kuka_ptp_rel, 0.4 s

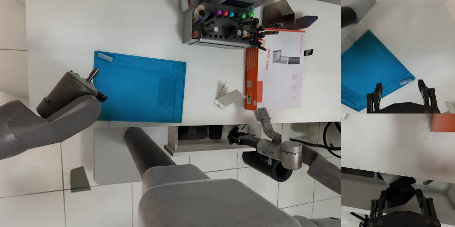R joints 18 99 -85 -126 92 23 -18, 109 -346 119, 2 12 -99, 16 -98 -12, 61. L joints -109 71 128 -128 58 -58 -37, 289 235 254, 8 -6 -99, 59 80 -1, 72. Camera 294 207 892, -11 -31 -94, 5 -95 31

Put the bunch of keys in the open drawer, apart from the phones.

R: PTP_REL {A1 -3.40, A2 -2.71, A3 -3.34, A4 4.53, A5 -18.43, A6 -8.78, A7 3.43}
R: GRIP(19.5)
L: GRIP(72.4)
